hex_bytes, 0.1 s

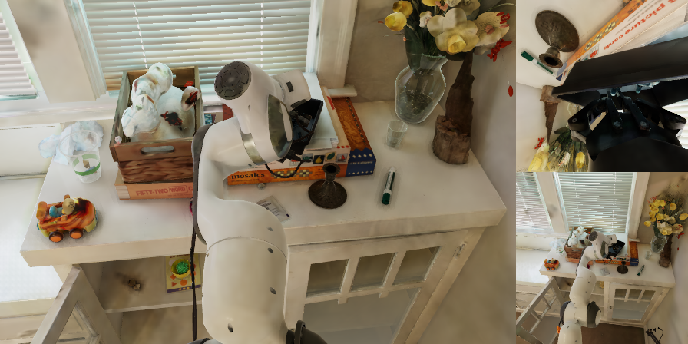R 86 635 815, 37 71 60, -85 -1 53, 20. Camera 1170, 0 71 71, 100 0 0

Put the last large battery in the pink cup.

7FF8038037FB801806C37
